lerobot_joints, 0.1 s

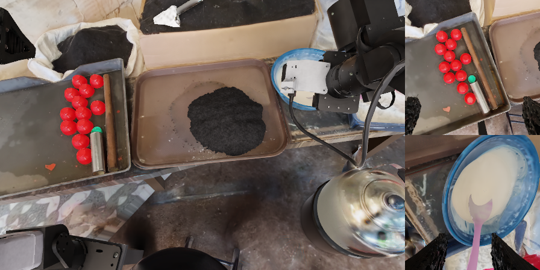R joints 25 97 76 -42 11 -68, 388 -167 135, 48 1 -88, 88 -1 48, 41. L joints 13 77 99 -83 6 11, 276 361 316, 49 2 -87, 1 -100 -2, 94. Camera 54 2 551, 43 14 -89, 15 -99 -8
{"right_j1.pos": 24.9, "right_j2.pos": 97.1, "right_j3.pos": 76.2, "right_j4.pos": -41.9, "right_j5.pos": 10.9, "right_j6.pos": -67.9, "right_grip.pos": 44, "left_j1.pos": 13.3, "left_j2.pos": 76.6, "left_j3.pos": 99.5, "left_j4.pos": -83.4, "left_j5.pos": 5.7, "left_j6.pos": 11.5, "left_grip.pos": 100}

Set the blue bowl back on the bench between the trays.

{"right_j1.pos": 27.0, "right_j2.pos": 94.3, "right_j3.pos": 81.1, "right_j4.pos": -53.2, "right_j5.pos": 12.0, "right_j6.pos": -65.5, "right_grip.pos": 45, "left_j1.pos": 13.3, "left_j2.pos": 76.6, "left_j3.pos": 99.5, "left_j4.pos": -83.4, "left_j5.pos": 5.7, "left_j6.pos": 11.5, "left_grip.pos": 100}
